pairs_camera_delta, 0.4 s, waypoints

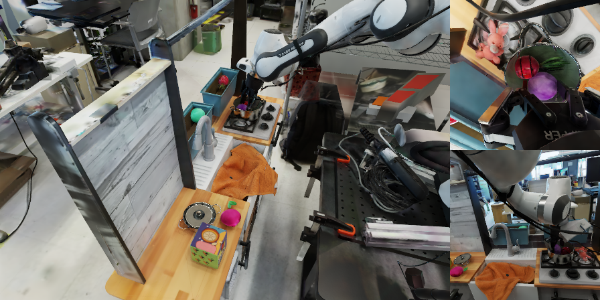R 92 -197 1180, -23 67 70, 33 74 -59, 63. Camera 883, 1 -75 -66

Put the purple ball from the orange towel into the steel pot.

position x=+27 y=-51 z=-74 rotation rx=+0.1 ry=+0.1 rz=+0.1 grip=+25
